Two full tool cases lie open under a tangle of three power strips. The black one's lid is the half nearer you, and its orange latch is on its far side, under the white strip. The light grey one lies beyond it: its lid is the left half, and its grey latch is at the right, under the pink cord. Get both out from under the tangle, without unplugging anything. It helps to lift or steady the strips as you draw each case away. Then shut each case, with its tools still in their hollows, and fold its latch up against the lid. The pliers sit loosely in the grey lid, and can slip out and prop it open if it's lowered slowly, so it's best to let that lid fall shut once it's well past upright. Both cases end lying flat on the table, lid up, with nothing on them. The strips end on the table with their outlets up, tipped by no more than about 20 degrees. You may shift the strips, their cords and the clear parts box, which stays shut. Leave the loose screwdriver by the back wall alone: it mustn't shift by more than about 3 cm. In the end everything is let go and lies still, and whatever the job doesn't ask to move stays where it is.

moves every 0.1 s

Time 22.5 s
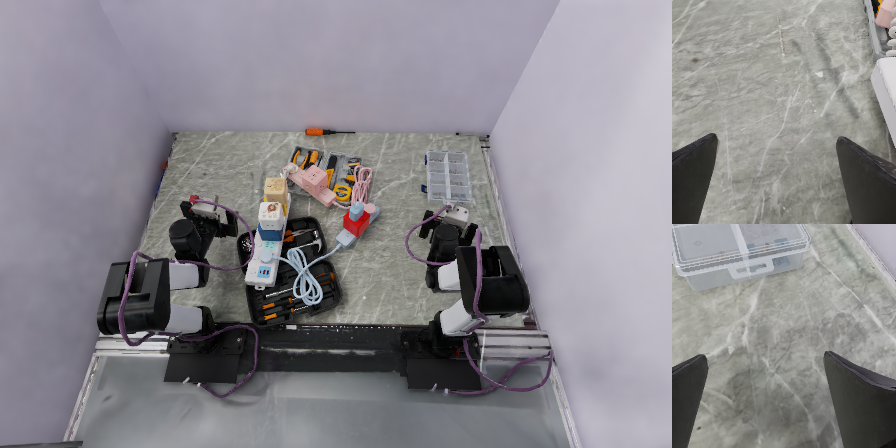C561 R587735378538525589593493463089 L419723387515516598598512483089

R500495504496496501485 L503498485495500498500
R501490507493492502485 L506497471490500497500
R501483512491489503489 L509494458487500496500
R500475518491487504484 L511497452484500494500
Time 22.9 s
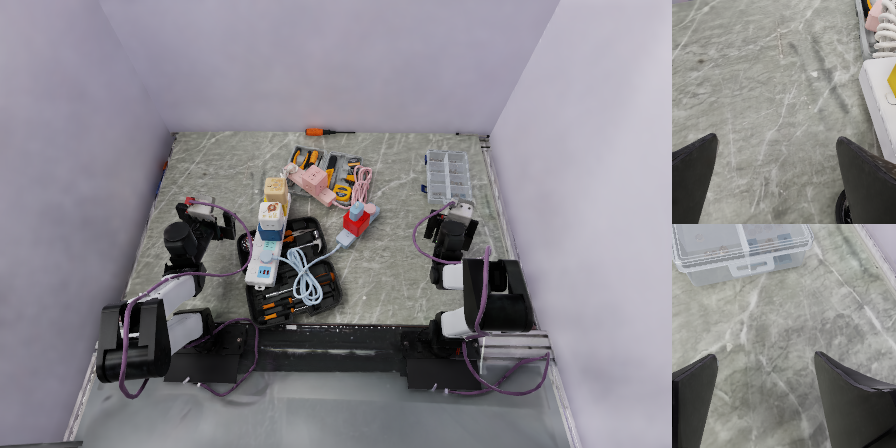C561 R588732379533531589594494468073 L419715381515516598598512483089

R496479517488485504485 L513514448477500492500
R493487512485483504489 L514526447471500491500
R496485510486485504484 L514523447470500491500
R498478512490486504485 L514513447472499491500
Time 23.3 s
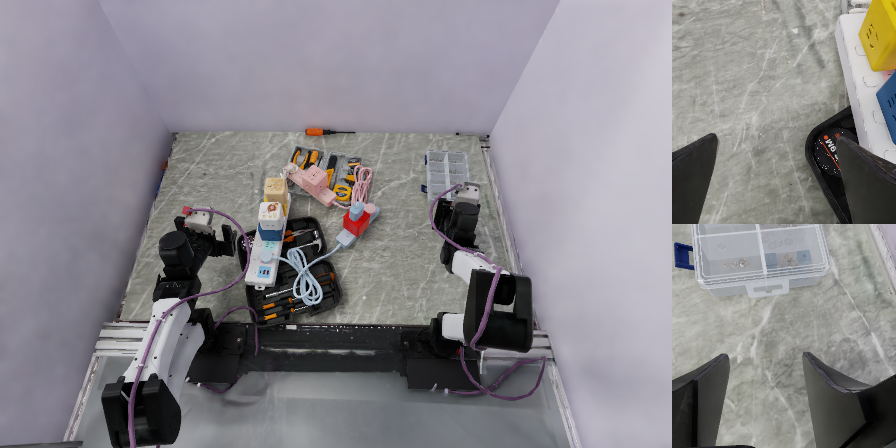C561 R589728383520542588598496480051 L422717366516532593598504481089

R501469515493488504489 L514507448474499491500
R503462517495488503484 L520507448474499491500
R503458519496488503485 L525507449474499491500
R503463516496489503488 L524507456476498492500
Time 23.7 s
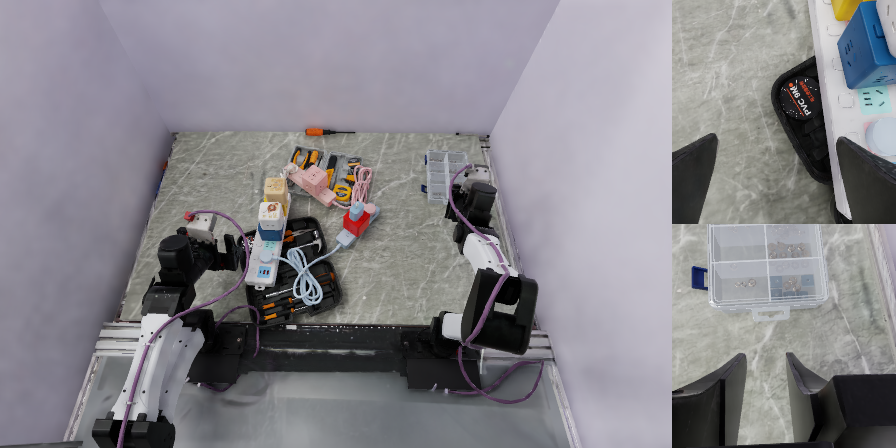C561 R591717389510547588599499489030 L429717353522548585597495478089

R503466515495488503484 L526505462477495492500
R503470514493488504485 L527502469478491492500
R503472513493489504489 L527500476480490492500
R504471513497491502493 L527499482482489494500
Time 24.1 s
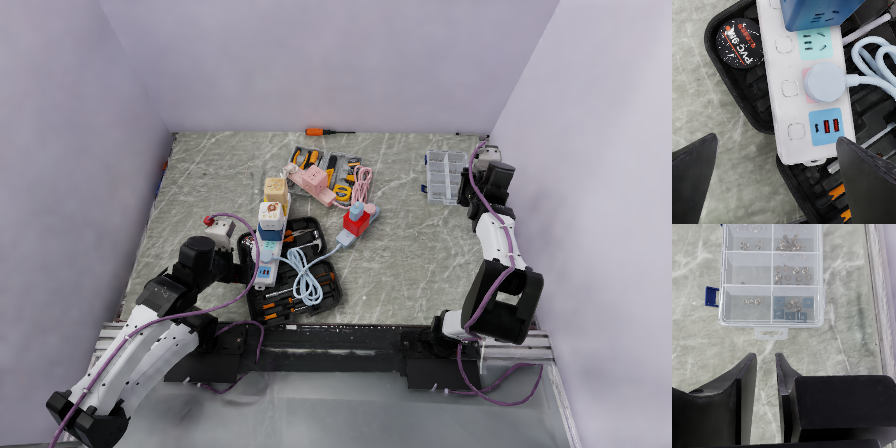C561 R593708393501551586600502497015 L441720342528565570596485475089

R503475511499493501494 L523497488485488495500
R504479510500495500495 L523493491488489495500
R505479511501497500500 L522491494491491495500
R505481509502498500500 L513490498495491495500
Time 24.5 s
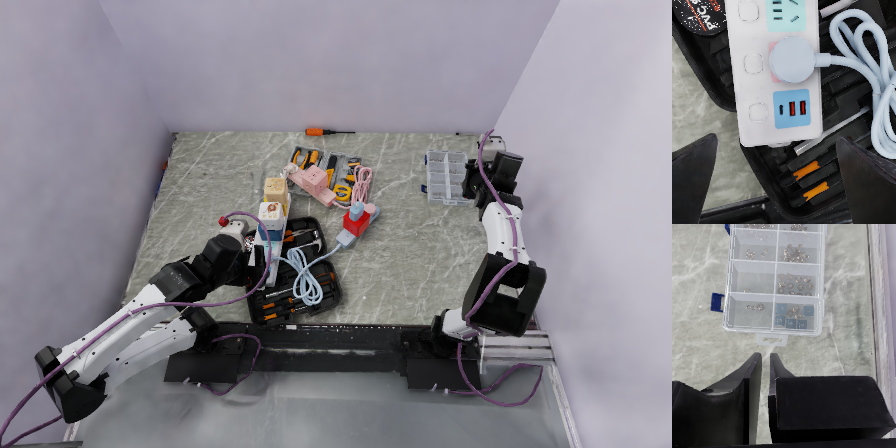C561 R594705396497553585600504501008 L448722337527575561596481482089

R505479510503498500493 L506490501498492496500
R506478510504498499493 L500489503500494497500
R507477512504498499500 L499489503501495498500
R507477512505499499500 L500489503502497498500
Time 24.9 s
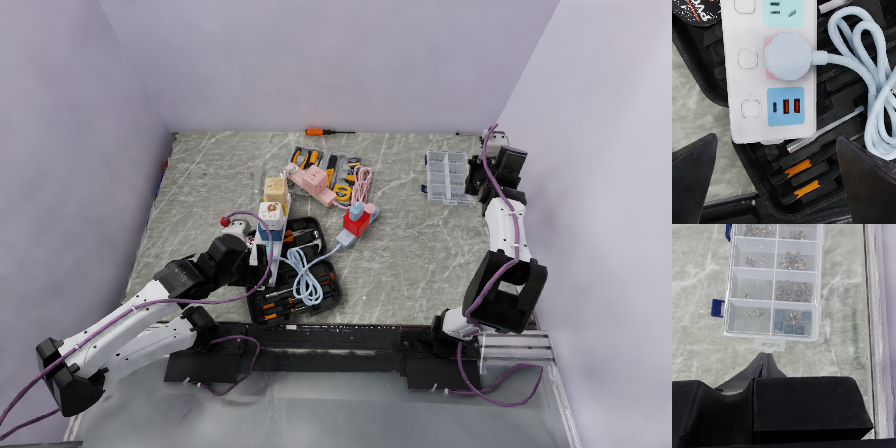C561 R595702397496553585600504502000 L449722337525576560597479486089

R506478511504499499500 L500489503502497498500
R506479510504499499500 L500490503502498499500
R506478510504499499500 L500494502
R506479510504499499500 L499498500
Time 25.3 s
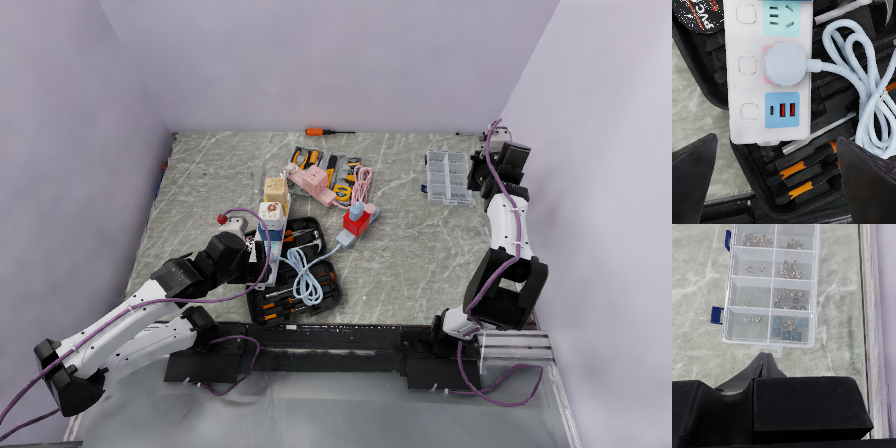C561 R596700399497552586600504502000 L449719338525575562597478488089

R505481508504499499500
R504484507504499499500
R503486506503499499500
R503486505503499499500
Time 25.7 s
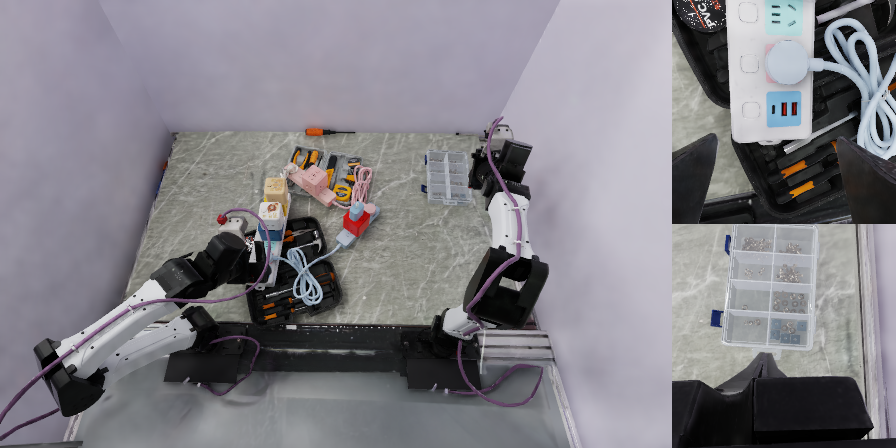C561 R596699399496551586600504502000 L449719338524575562597478488089

R503486505503499499500
R503486506504499499500
R503486506504499499500
R502491504
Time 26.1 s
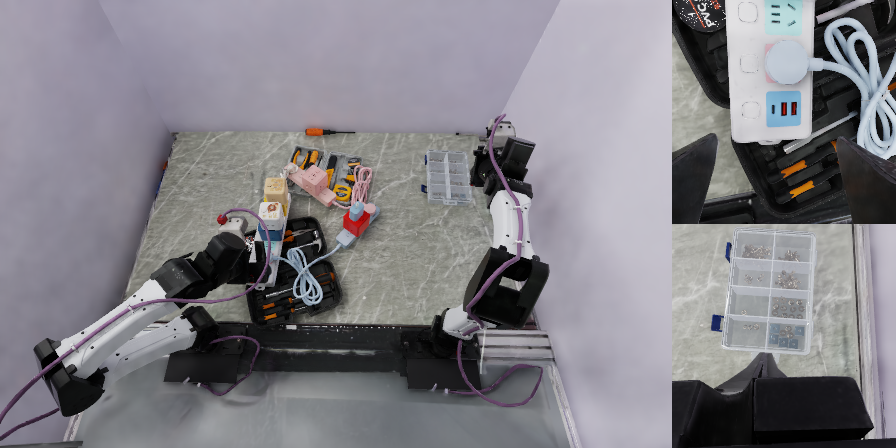C561 R597697400496550587600503503000 L449719338524575562597478488089

R501496502
hold
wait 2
L503508508501499498500
L506514516503498497500
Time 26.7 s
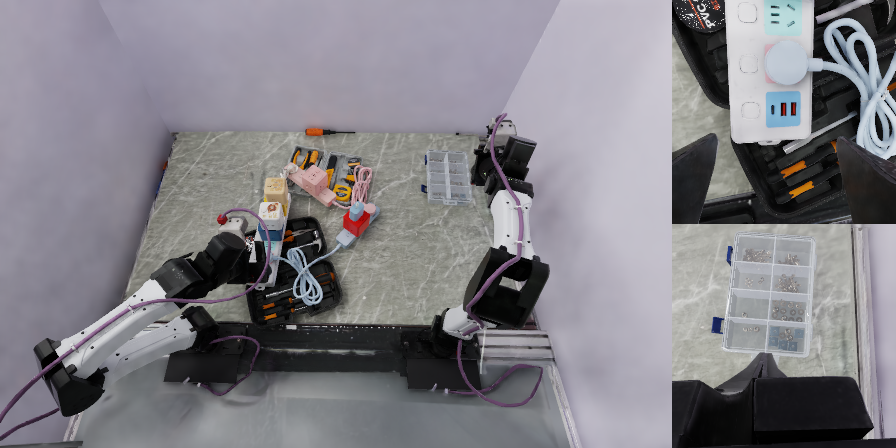C561 R597696401496549587600503503000 L449720338525574562597478488089

L503524518503497497500
L500529516502496499500
L501527512501496502500
L504522510501497504500
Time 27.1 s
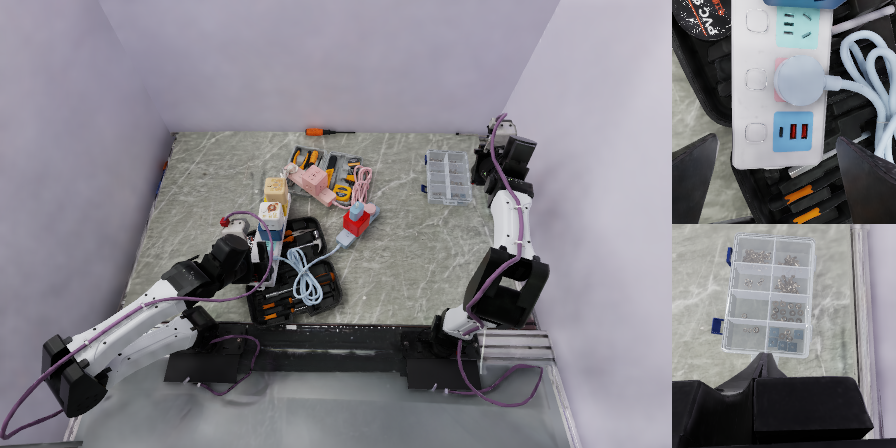C561 R597695401496549587600503503000 L449727341521574563597479492089

L506517509502498507500
L506514506502498510500
L504514504502499512500
L502513503502498514500
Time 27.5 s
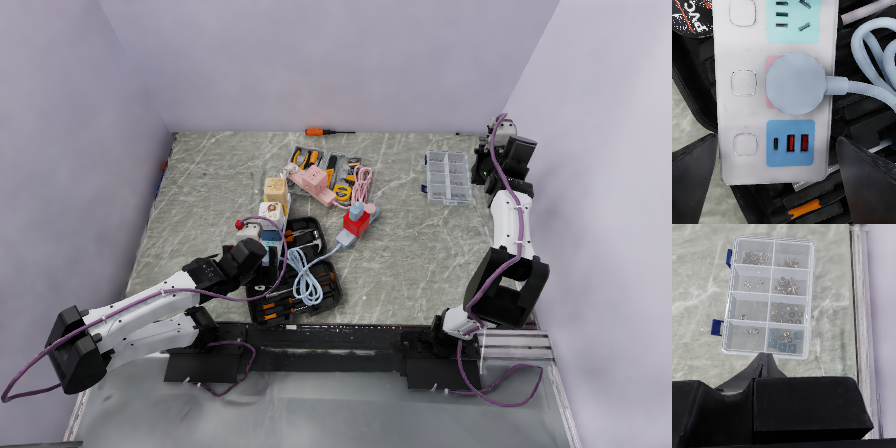C561 R597695401496548587600502503000 L451733341513578561599492489089

L500510504503498512500
R500502499 L500507504503498510500
L500501507503498505500
R500502499 L501496508504497502500
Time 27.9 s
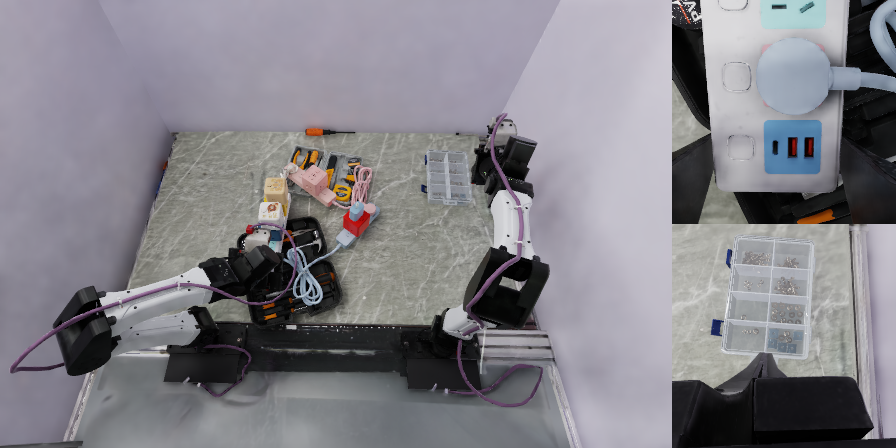C561 R597695401496548587600502503000 L450737340505579561599503487089

L502494508504497500460
L502493507503497499460
R500502499 L503494506503498498460
L502494506503498499460
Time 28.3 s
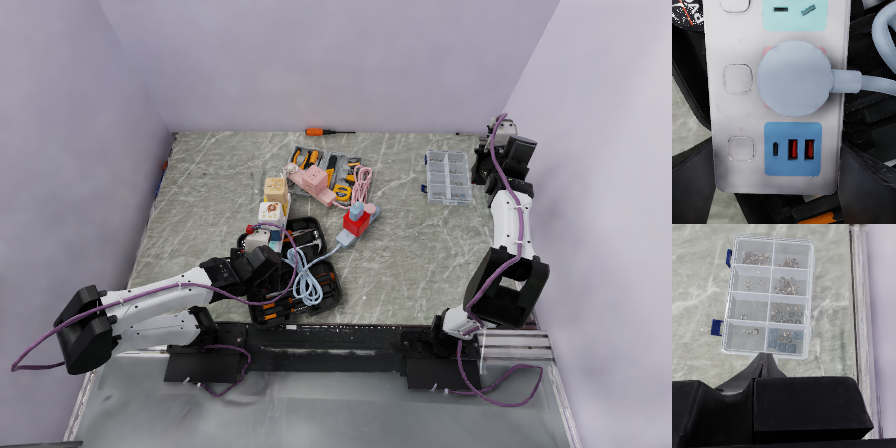C561 R597695401496548587600502503000 L450737340504579561599504488079

R500502500 L502494506503498499460
L500489507504497500490
L497484507506496501490
L499479507509497499490
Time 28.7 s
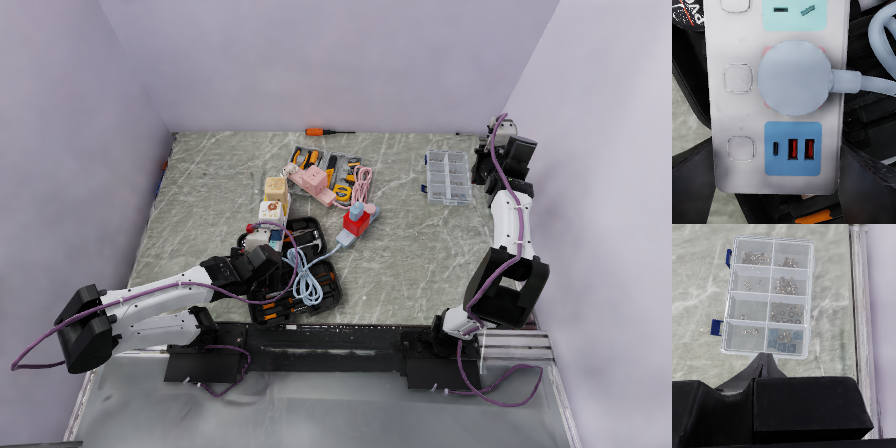C561 R597695401496548587600502503000 L451736340504579561599504489079

L501475507511499498490
L500479506510499498490
L499482506508499499490
L499487506506499500490
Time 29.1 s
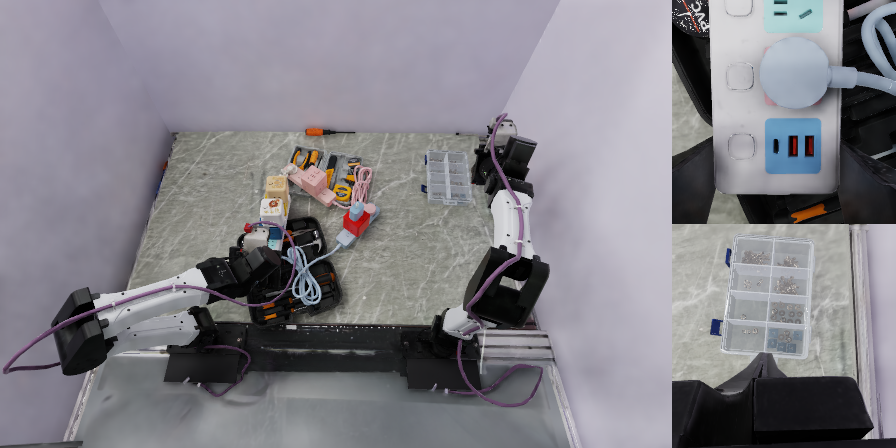C561 R597696401496549587600503503000 L451733340505576565599502489079

L498488506506499500490
L498489506506499500490
L498489506506499500490
L498489507505499501490
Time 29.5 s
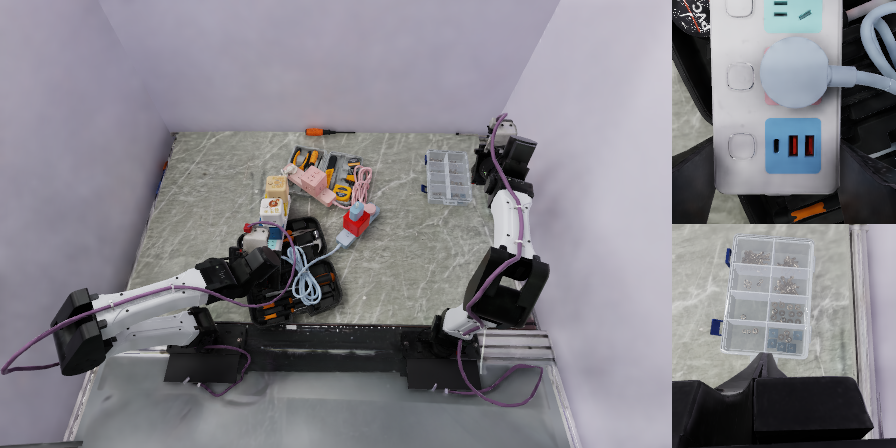C561 R597696401496549587600503503000 L451732340506576565599502489079

L499491507505499501490
L499493506504499501490
L499495506504499501490
L499497504
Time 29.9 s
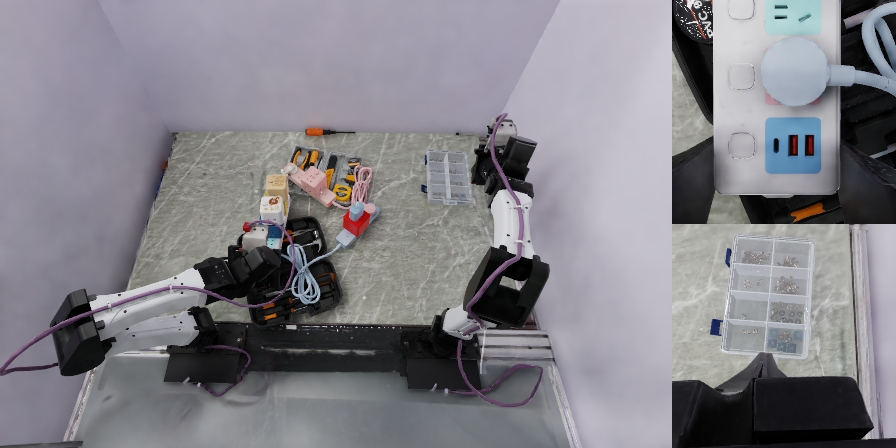C561 R597696401496549587600503503000 L451731341505574567599503489079

L499498504
L499498503
L499499502
hold
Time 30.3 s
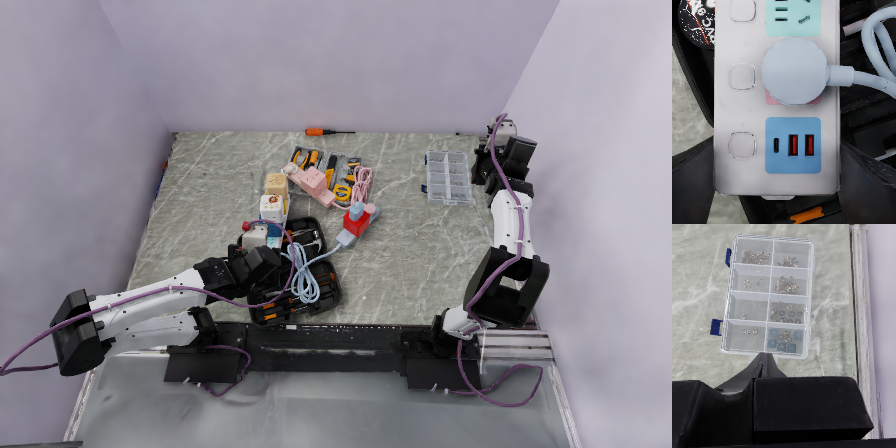C561 R597696401496549587600503503000 L451730342505573569599502490079

hold
hold
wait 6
L515501496500498499490
L529500493501495497490
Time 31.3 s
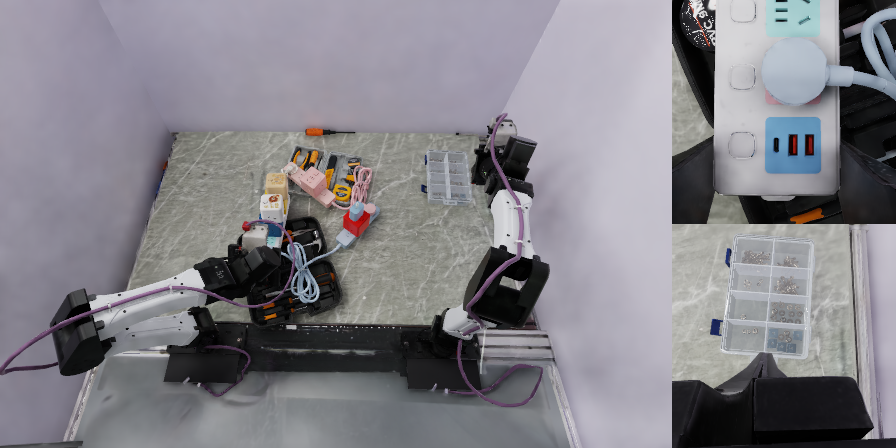C561 R597696401496549587600503503000 L452730342503572570600504491079

L529500493501494497490
L538500491500496495490
L544501488499499495490
L542502487498501496490
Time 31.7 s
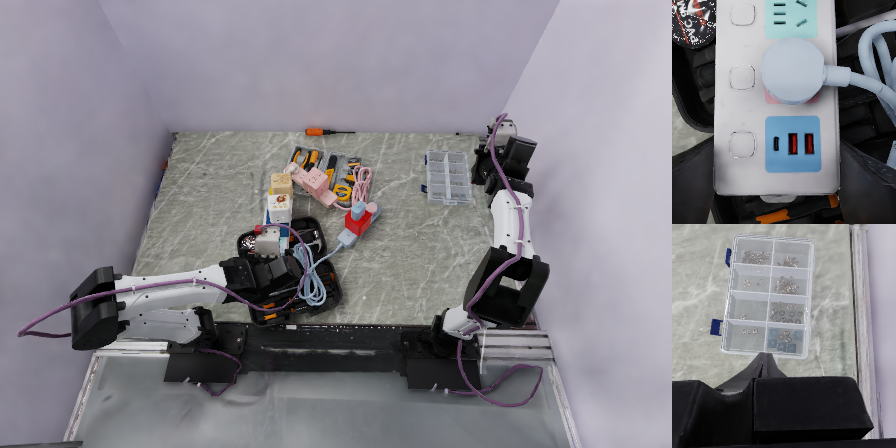C561 R597696401496549587600503503000 L460729341498568573600506497079

L547505484496503496490
L549506482494504496490
L542506483494504497490
L548507482494504497490
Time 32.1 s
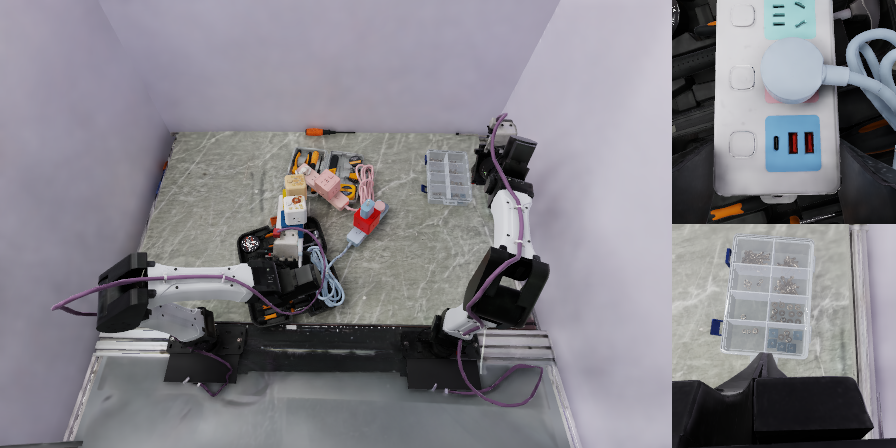C561 R597696401496549587600503503000 L470728340498567574600506498079

L551508479493505497490
L544508480493505498490
L548509478492505498490
L548509475492504499490
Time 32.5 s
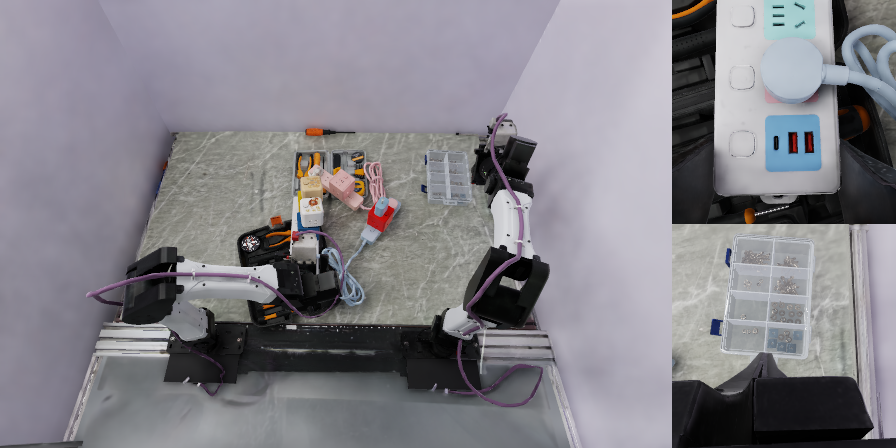C561 R597696401496549587600503503000 L482728338498566575600506498079

L538509477492503499490
L540510473492503500490
L540510469492503500490
L534510471492502500490
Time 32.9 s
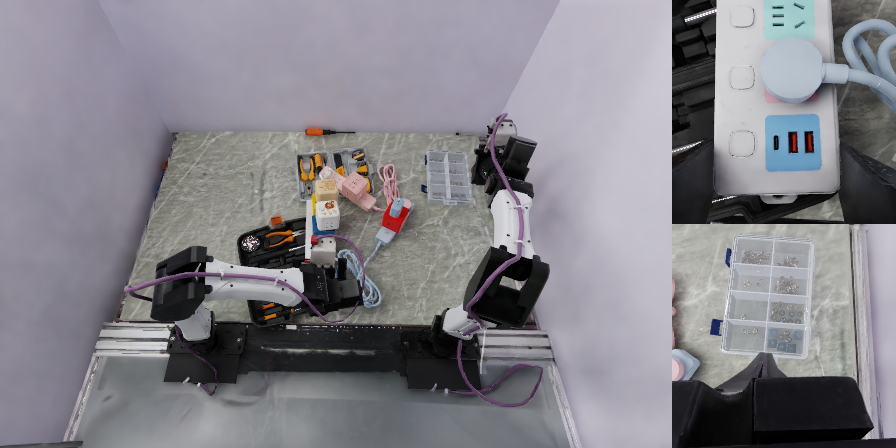C561 R597696401496549587600503503000 L493728335497566575600506498079

L538511467492501500490
L538511464491500499490
L531510468491499499490
L532512465491498499490
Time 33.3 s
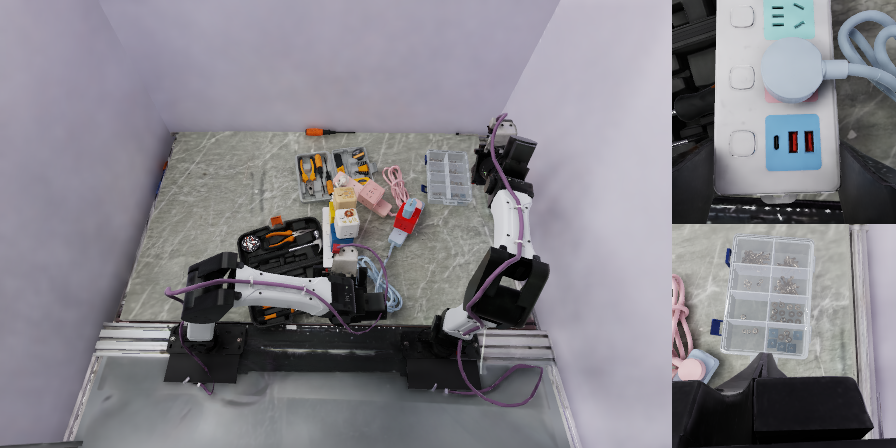C561 R597696401496549587600503503000 L505729329499568574600505497079

L529511464492498500490
L521509469493498502490
L521511467493499504490
L520513464493500505490
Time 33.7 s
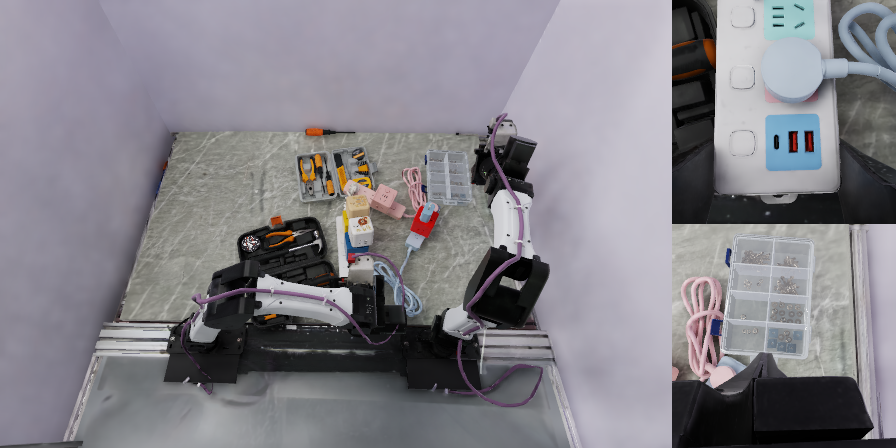C561 R597696401496549587600503503000 L516730323500569573600500500079

L514512468493500506490
L517517467492502505490
L520519466491504505490
L525520467491505504490
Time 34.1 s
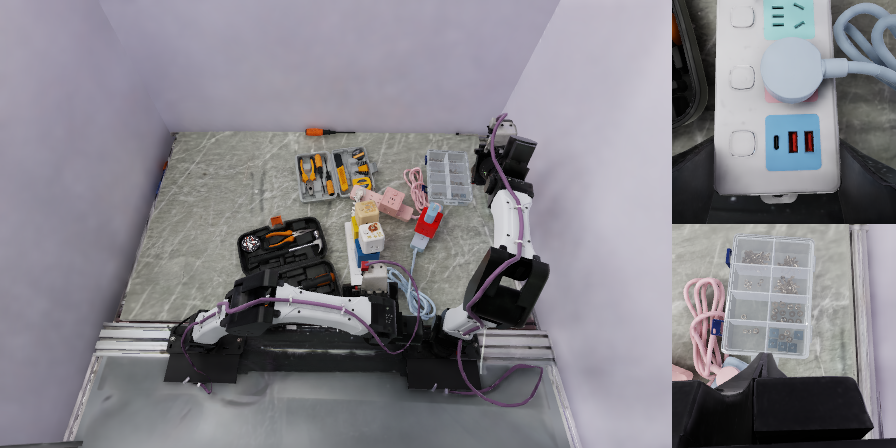C561 R597696401496549587600503503000 L525731319500569573600498502079

L519524479490505504490
L509526489489505505490
L499523493489505506490
L498525498488504505490
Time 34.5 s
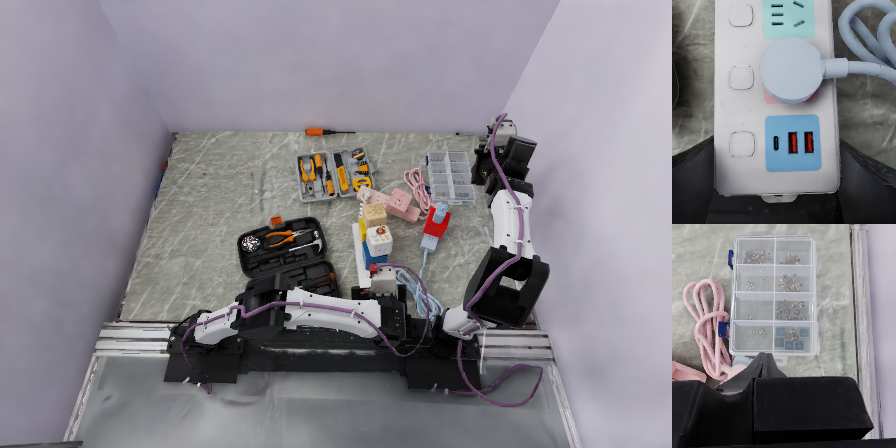C561 R597696401496549587600503503000 L529733319501569572600497502079

L498527500488503505490
L498529500488503505490
L497530499488502505490
L496530495489503505490
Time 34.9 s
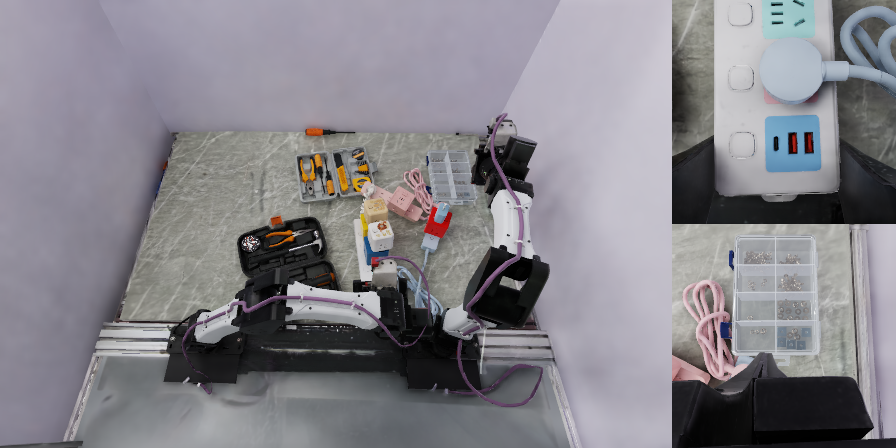C561 R597696401496549587600503503000 L530734323501570571600497501079

L494531492489502505490
L492533491489502506490
L491533491489501506490
L490534492489501506490
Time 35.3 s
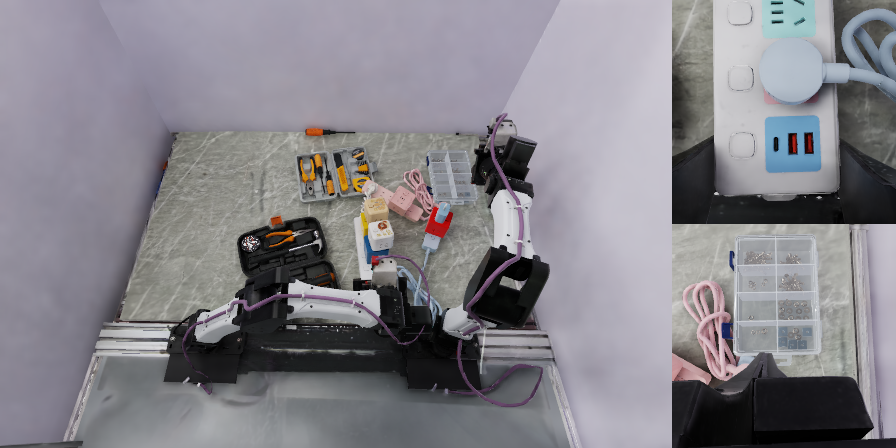C561 R597696401496549587600503503000 L530735324501570571600498501079

L489534493489501506490
L490533492489501506490
L490530491489501506490
L491527490489501506490
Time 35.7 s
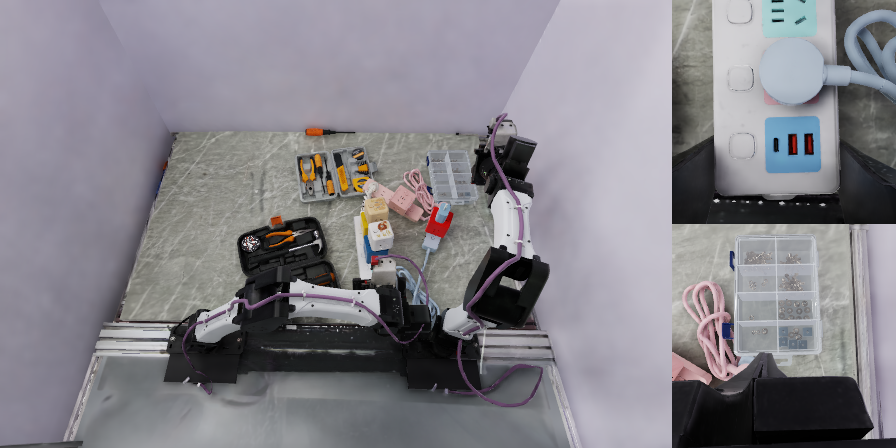C561 R597696401496549587600503503000 L530737324501570571600498501079

L491527489489501506490
L491527489489500506490
L491526489489500505490
L491525489489501505490
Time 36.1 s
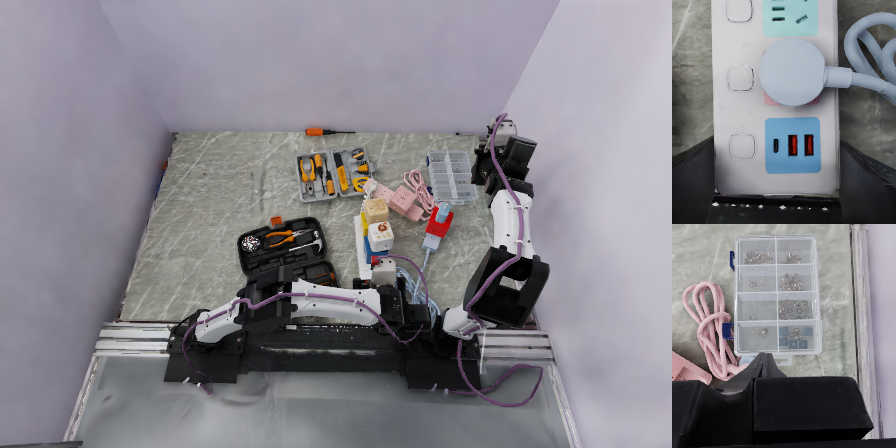C561 R597696401496549587600503503000 L529740324500572570600500501079

L492520488490501504490
L494512489492501503490
L495506490494500503490
L496503491496501502490
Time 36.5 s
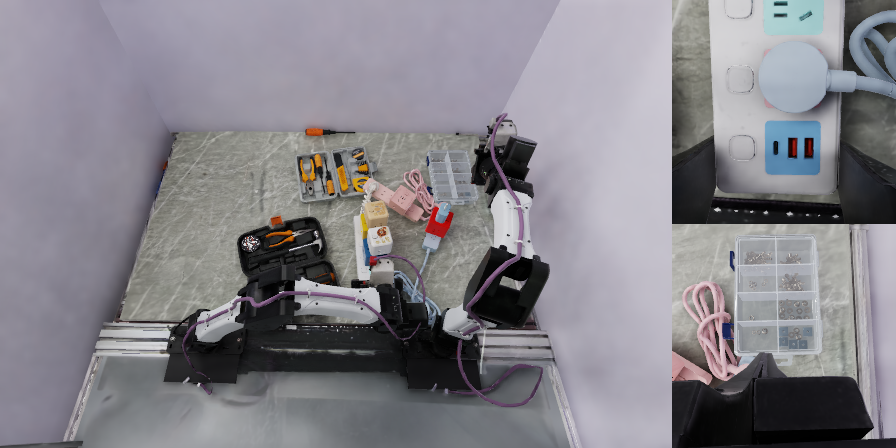C561 R597696401496549587600503503000 L528743324498575566600502501079

L496502493497500502490
L497500493
L497500494
L498500495
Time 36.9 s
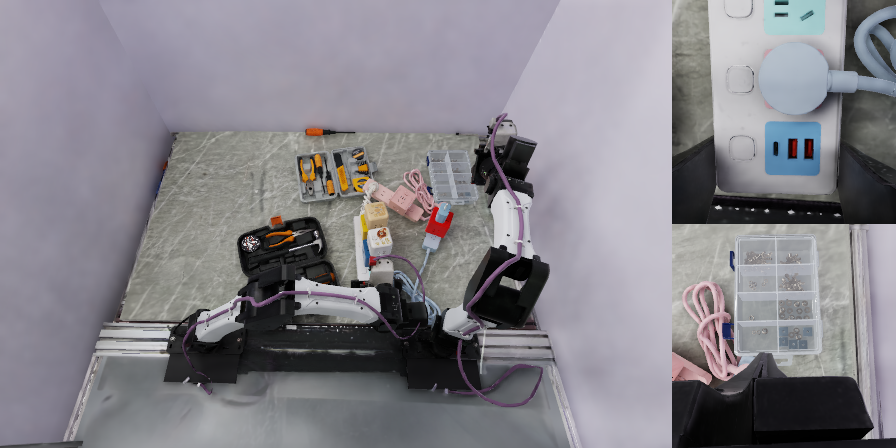C561 R597696401496549587600503503000 L528744323498576564600502501079

L498499496
L498499497
L499498497
L499498498
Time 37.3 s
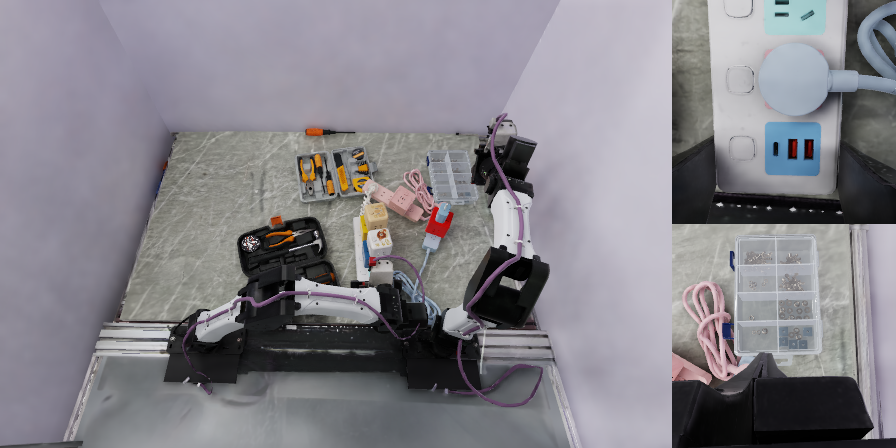C561 R597696401496549587600503503000 L527744323497577564600503501079

L499498499
hold
L500498501
L500498502
L500498501
L500498501
L500498501
L500498501
L500498502
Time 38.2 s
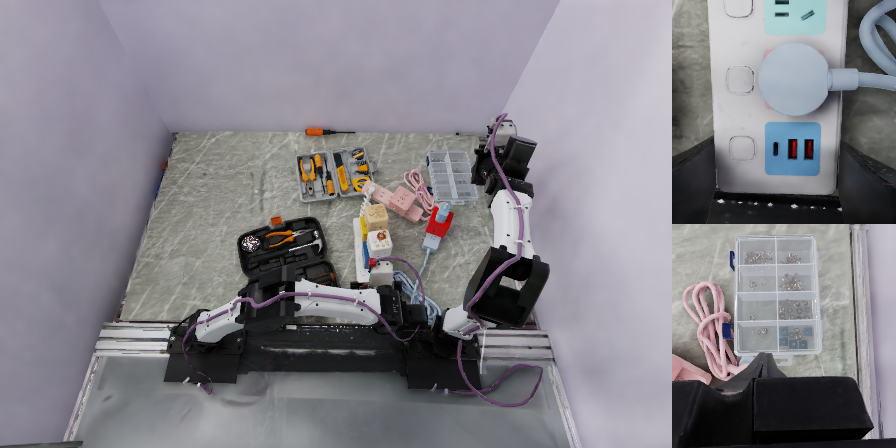C561 R597696401496549587600503503000 L527744322497577564600503501079

L500498502500500500514
L500498502500500500510
L500499502501500500509
L501500502
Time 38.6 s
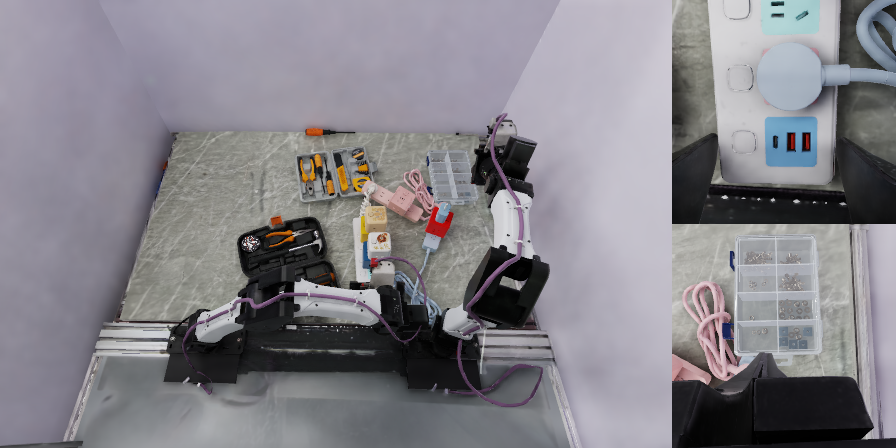C561 R597696401496549587600503503000 L527743322497577564600505499087

L500502503
L500502503
L500502503
R489499488499496500500 L495490501501498501500
R479498477499491500500 L490478498501497503500
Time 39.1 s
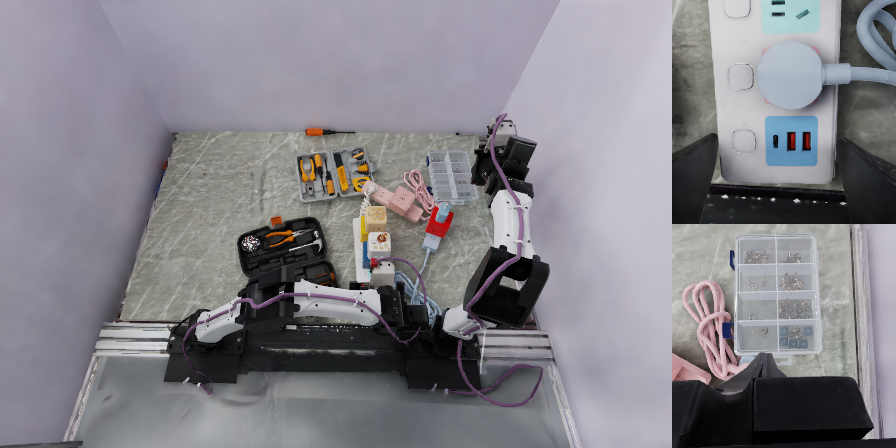C561 R597696400496550587600503503000 L527743321496577564600505499087

R470497466499488499500 L486466495500497505500
R472492470501488499500 L489466495501498504500
R468487471502486499500 L493464494501498500500
R465490471501485500500 L497463494501498496500
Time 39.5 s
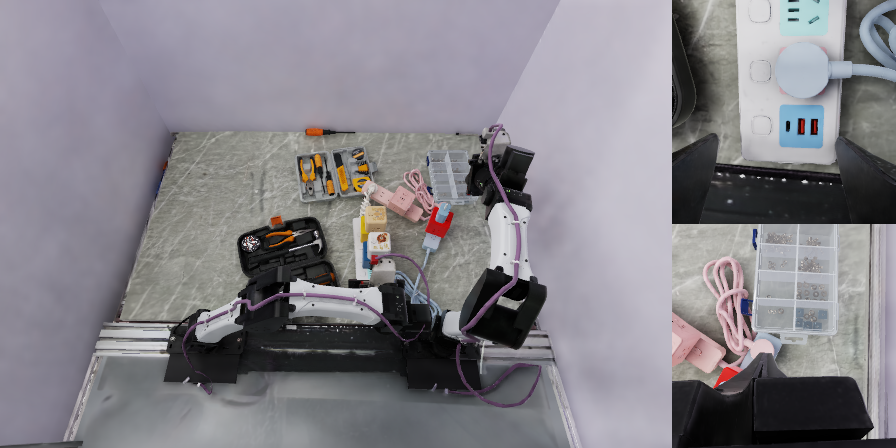C561 R591695392489550586599502512000 L525736320493577564600509501087

R461496465499483500500 L503456494502497492500
R467498470499485500500 L505457496502498491500
R467497469499485500500 L491460497502497492491
R467498468499485500500 L473467499503496495491
